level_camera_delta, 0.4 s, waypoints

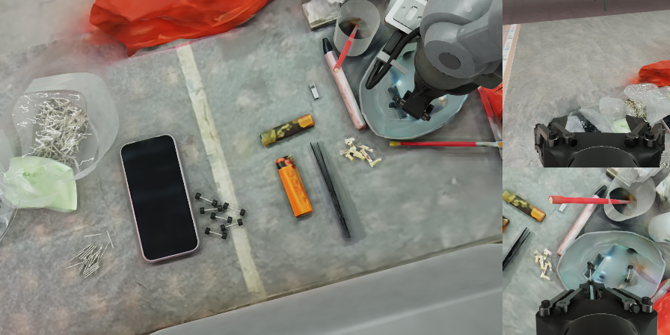R 212 1044 285, 0 100 -1, 55 1 83, 7. L -386 872 83, 0 60 80, 100 -2 1, 89. Camera 1092, 0 98 19, 100 0 0

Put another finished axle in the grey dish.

R528507520501500500493
